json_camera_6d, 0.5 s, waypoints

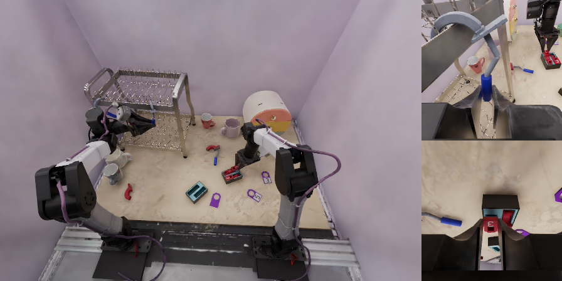R 146 129 846, -4 63 78, 38 73 -57, 22. L -261 -78 733, 92 -31 25, 39 83 -40, 15. Camera 801, -1 -63 -78
{"right": {"position": [0.146, 0.129, 0.846], "rotation": [0.924, -0.270, 0.270, 0.380, 0.730, -0.568], "gripper": 0.022}, "left": {"position": [-0.261, -0.078, 0.733], "rotation": [0.081, -0.463, -0.883, 0.391, 0.829, -0.399], "gripper": 0.015}}

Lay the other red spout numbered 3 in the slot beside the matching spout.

{"right": {"position": [0.147, 0.142, 0.856], "rotation": [0.925, -0.267, 0.271, 0.379, 0.706, -0.598], "gripper": 0.011}, "left": {"position": [-0.261, -0.078, 0.733], "rotation": [0.082, -0.463, -0.883, 0.391, 0.830, -0.399], "gripper": 0.000}}
